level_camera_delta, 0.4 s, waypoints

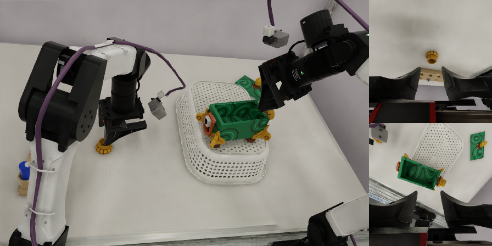R 301 485 581, -36 82 44, 77 1 63, 67. L -76 668 579, 0 100 2, 35 2 -94, 62. Camera 731, 14 71 69, 98 -19 0

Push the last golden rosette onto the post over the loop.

R500500500500500500499 L498510498499452499499
